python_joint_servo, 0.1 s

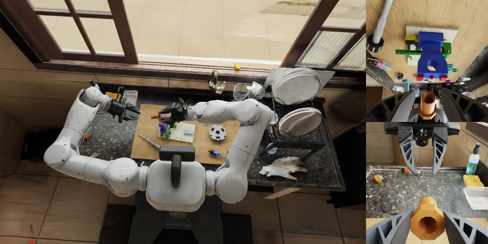R joints 32 -71 -58 -106 105 -30 20, 383 125 202, 6 94 -33, 100 -5 2, 32. L joints 21 -11 -20 -89 132 -5 81, 384 247 201, 1 -79 -61, 100 1 1, 37. Camera -178 -25 1209, 47 2 -88, 6 -100 1
right.servo_j([0.559, -1.237, -1.014, -1.843, 1.835, -0.524, 0.356])
right.gripper.move(0.032)
left.servo_j([0.364, -0.200, -0.356, -1.555, 2.296, -0.087, 1.422])
left.gripper.move(0.037)

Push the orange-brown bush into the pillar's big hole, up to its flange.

right.servo_j([0.498, -1.148, -1.081, -1.857, 1.766, -0.648, 0.355])
right.gripper.move(0.000)
left.gripper.move(0.038)
